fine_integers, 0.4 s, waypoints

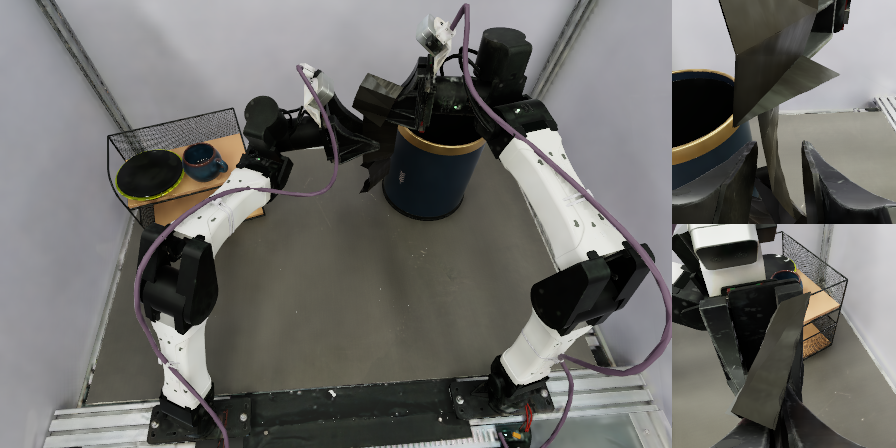R 405 -68 436, 24 97 -6, 97 -24 -2, 3. L 404 -62 375, -4 -98 18, -100 4 -1, 32. Camera -98 39 858, 55 -4 -84, -7 -100 0
40492,-6787,43596,-14438,-10995,-13384,295,40412,-6240,37507,10420,-11033,12658,3244

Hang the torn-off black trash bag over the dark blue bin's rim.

40488,-6783,43604,-14435,-10997,-13385,0,41000,-8075,35844,10850,-10783,12355,1610
